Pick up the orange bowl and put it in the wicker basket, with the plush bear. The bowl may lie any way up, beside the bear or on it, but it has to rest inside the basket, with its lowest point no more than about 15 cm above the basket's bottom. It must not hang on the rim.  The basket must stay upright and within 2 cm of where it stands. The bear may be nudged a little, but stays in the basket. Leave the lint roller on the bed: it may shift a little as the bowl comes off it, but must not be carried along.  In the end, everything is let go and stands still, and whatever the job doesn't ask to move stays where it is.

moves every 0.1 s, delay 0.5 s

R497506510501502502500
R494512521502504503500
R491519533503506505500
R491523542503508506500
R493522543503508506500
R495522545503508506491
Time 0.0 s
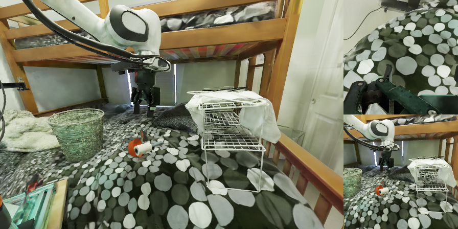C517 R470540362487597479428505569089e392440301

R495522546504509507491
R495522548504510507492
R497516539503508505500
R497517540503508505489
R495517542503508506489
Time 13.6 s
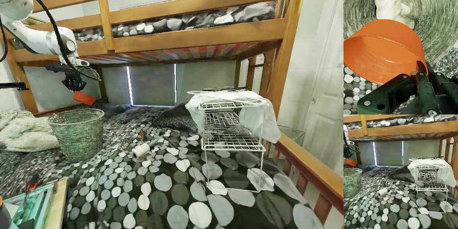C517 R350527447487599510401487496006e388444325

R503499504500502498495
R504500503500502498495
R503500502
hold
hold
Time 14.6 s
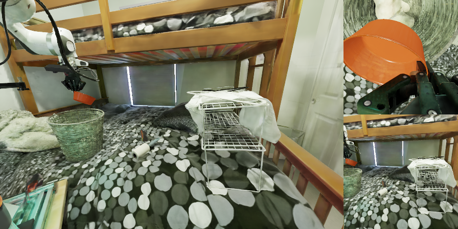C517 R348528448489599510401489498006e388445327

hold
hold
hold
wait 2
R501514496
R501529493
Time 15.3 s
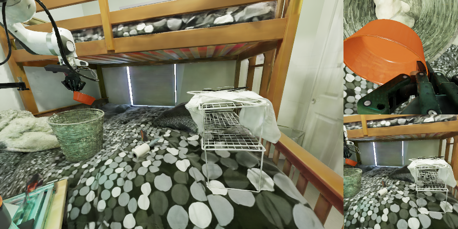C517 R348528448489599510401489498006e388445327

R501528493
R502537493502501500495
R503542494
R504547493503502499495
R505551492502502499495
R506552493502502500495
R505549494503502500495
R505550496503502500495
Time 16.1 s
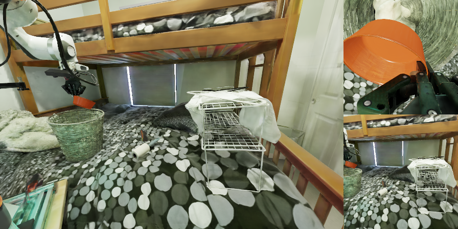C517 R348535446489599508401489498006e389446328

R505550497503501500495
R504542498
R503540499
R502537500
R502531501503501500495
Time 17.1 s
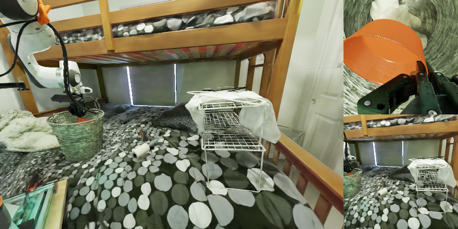C517 R349568442489599508401489499006e392450336

R502512500
R502511500
R502512500
R502513499
R502512499
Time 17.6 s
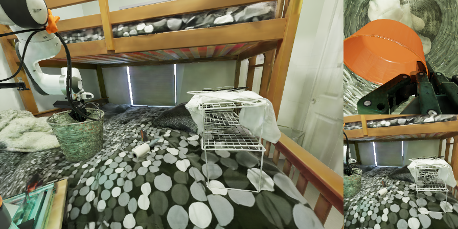C517 R349575442489599508401489499006e393453341

R502509499
R502506500
R503503500
R503502500
R503502500
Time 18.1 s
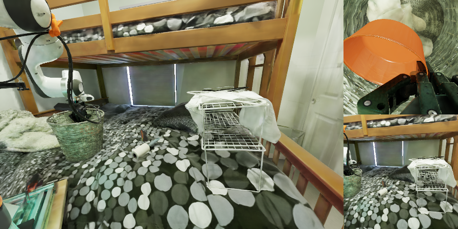C517 R349579442489599508401489499006e394454342

R503502500
R503502498
R502501497
R502499497
R502497498
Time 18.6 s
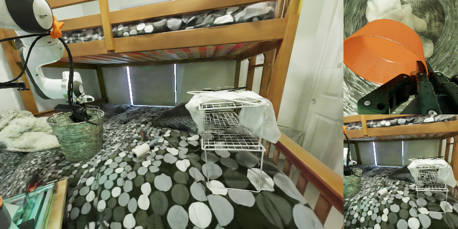C517 R349580443489599508401489499006e394455343

R502496499
R501496499
R501498499
hold
hold
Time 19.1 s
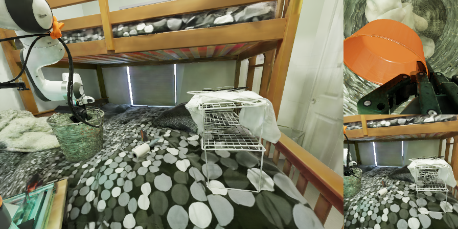C517 R349581443489599510401489499006e394455343

R500501499499500500525
R500501500499500500525
R499501500499500500524
R499501500499500500521
R499501500499500500512
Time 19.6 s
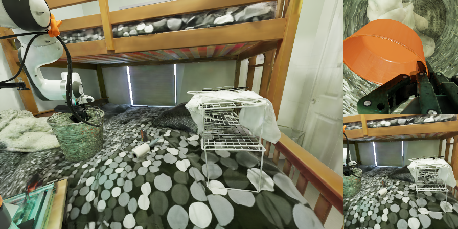C517 R349580442489599511401489499006e393454342

hold
hold
hold
hold
hold
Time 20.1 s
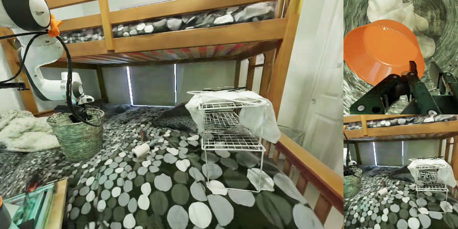C517 R349580442489599511401489499028e393454342

hold
R499500502
R499500502
R500488501
R501476500
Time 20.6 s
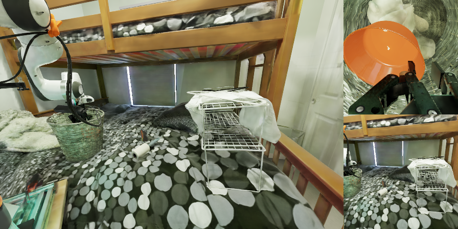C517 R349580442490599510401490500030e393454342

R502456498
R503440494
R505426491
R508420488
R509422487501498500534
R509427487501498500534
R508436487501497500540
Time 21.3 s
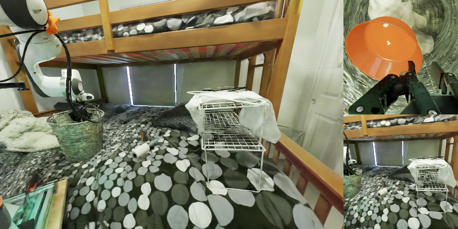C517 R349575443490599510401490501030e392452340

R507443489500497500540
R505464491500497501539
R504482494500497501530
R503496496500497501522
R503503497499498501513
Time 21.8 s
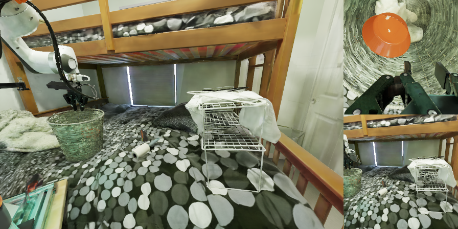C517 R351546442490599511401490502045e388445325

R502503497
R502503498
R501503498
R500503498
R500503499
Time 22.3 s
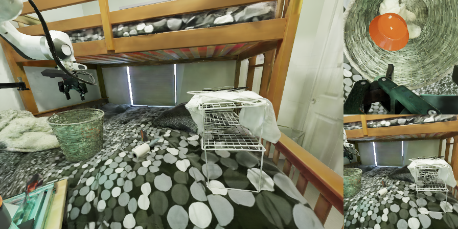C517 R352534440491599511400491501087e385442318

R499502499
hold
hold
hold
hold
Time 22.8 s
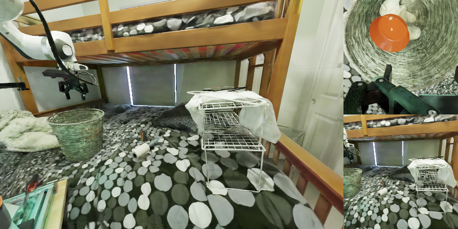C517 R353534439490599510401490500089e385442318

hold
hold
hold
hold
hold
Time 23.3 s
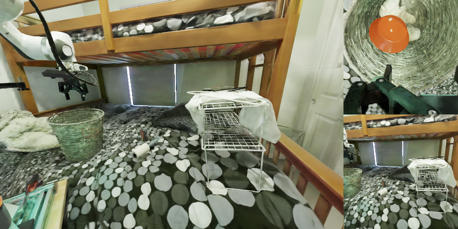C517 R352535439490599510401490500089e385442318

hold
hold
hold
hold
hold
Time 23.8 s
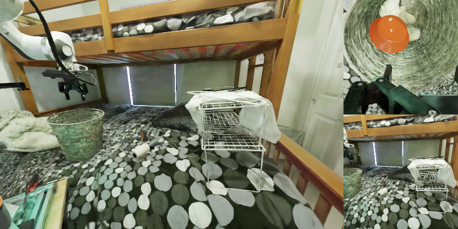C517 R352535439490599510401490500089e385442318

hold
hold
hold
hold
hold
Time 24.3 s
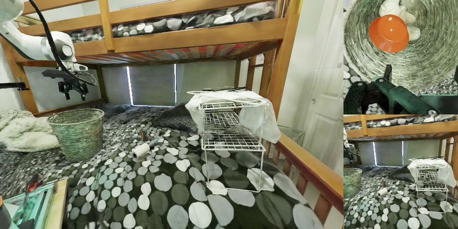C517 R352535439490599510401490500089e385442318

done
